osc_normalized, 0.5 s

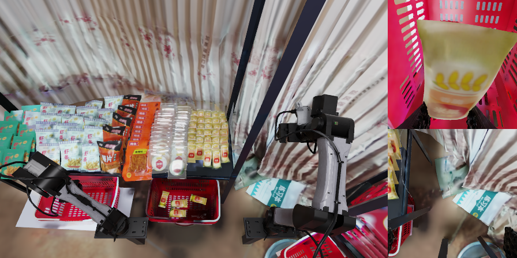R 273 -349 752, 46 1 -89, 1 -100 -1, 94. L 151 564 361, -5 -18 -98, 100 1 -5, 32. Camera -154 32 1415, 56 -2 -83, 0 -100 2

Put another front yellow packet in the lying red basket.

[0.000, 0.000, 0.000, 0.000, 0.000, 0.000, -1.00, 0.034, 0.116, -0.439, 0.021, -0.153, 0.049, 0.39]
